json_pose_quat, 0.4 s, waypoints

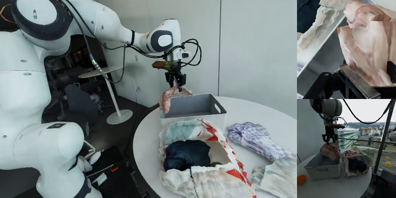R 606 137 307, 0 3 -100, -5 100 3, 62. Camera 190 -397 564, 37 84 -39, 86 -47 -20
{"arm": {"position": [0.606, 0.137, 0.307], "rotation": [0.000, -0.027, 0.999, 0.017], "gripper": 0.062}}

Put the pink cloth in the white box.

{"arm": {"position": [0.679, 0.123, 0.299], "rotation": [-0.001, 0.169, 0.986, 0.001], "gripper": 0.023}}
